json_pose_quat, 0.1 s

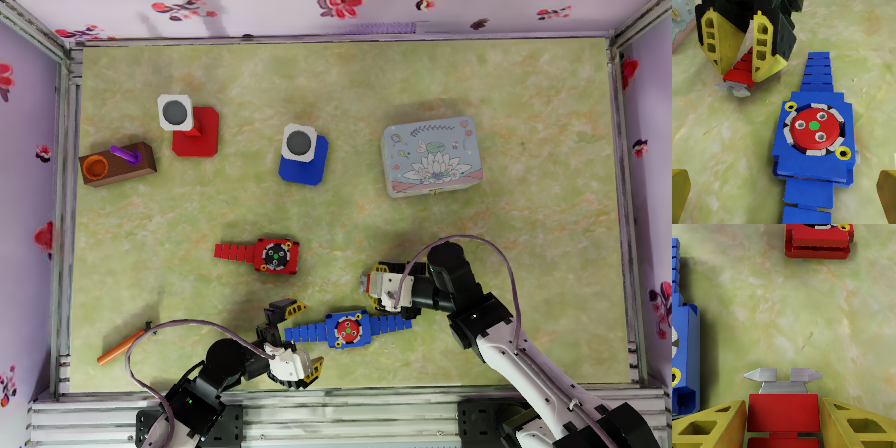R 265 -52 39, 11 78 -61, 99 -11 5, 35. L 179 67 77, 27 -85 -45, -96 -23 -14, 92. Camera 307 20 862, 9 0 -100, -2 -100 0
{"right": {"position": [0.265, -0.052, 0.039], "rotation": [0.276, -0.661, -0.609, -0.341], "gripper": 0.035}, "left": {"position": [0.179, 0.067, 0.077], "rotation": [0.275, 0.645, -0.554, 0.449], "gripper": 0.092}}

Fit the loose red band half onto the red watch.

{"right": {"position": [0.267, -0.051, 0.041], "rotation": [0.276, -0.659, -0.608, -0.346], "gripper": 0.020}, "left": {"gripper": 0.093}}
